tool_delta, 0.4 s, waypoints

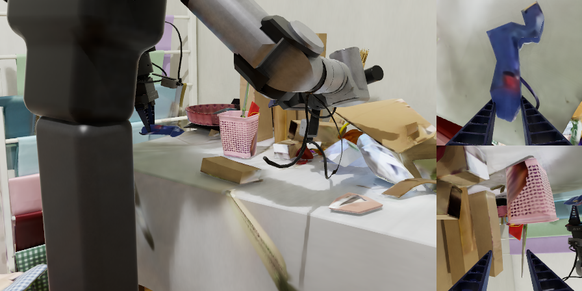R 162 195 1321, -43 40 81, -90 -8 -43, 46. L -199 278 1440, 25 97 -5, -20 0 -98, 32. Camera 350, 0 22 97, 100 0 0

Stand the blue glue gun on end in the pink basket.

R500500500500500500501 L554477469513514540468
